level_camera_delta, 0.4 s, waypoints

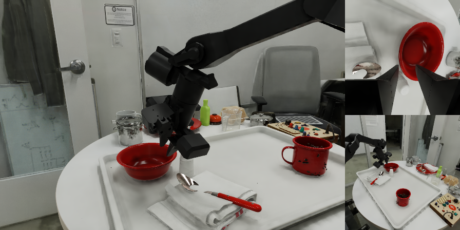R -21 215 510, -33 90 30, -48 -43 76, 30. Camera 321, -1 26 97, 100 3 0

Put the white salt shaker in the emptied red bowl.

R558477515459562547528
